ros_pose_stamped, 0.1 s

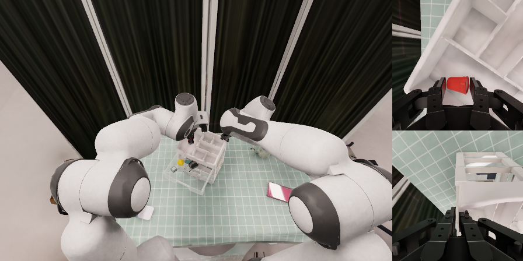R 561 -82 248, 22 37 -90, -88 48 -1, 5. L 579 81 220, 18 -4 -98, -98 -10 -17, 38. Camera -45 71 1073, 62 -2 -79, -3 -100 0
right_pose: {position: {x: 0.5611, y: -0.0815, z: 0.2482}, orientation: {x: -0.498, y: 0.838, z: 0.107, w: 0.193}}
right_gripper: {position: 0.0052}
left_pose: {position: {x: 0.5787, y: 0.0812, z: 0.2200}, orientation: {x: -0.736, y: 0.671, z: -0.080, w: 0.044}}
left_gripper: {position: 0.0379}

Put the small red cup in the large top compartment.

right_pose: {position: {x: 0.5592, y: -0.0826, z: 0.2442}, orientation: {x: -0.490, y: 0.845, z: 0.108, w: 0.187}}
right_gripper: {position: 0.0000}
left_pose: {position: {x: 0.5795, y: 0.0740, z: 0.2207}, orientation: {x: -0.738, y: 0.667, z: -0.086, w: 0.056}}
left_gripper: {position: 0.0468}
